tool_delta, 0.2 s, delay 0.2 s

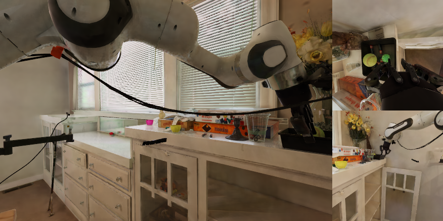R 427 98 478, 44 89 8, -66 38 -64, 45. Camera 152, 0 4 100, 100 1 0

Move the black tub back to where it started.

R491510451500500499500
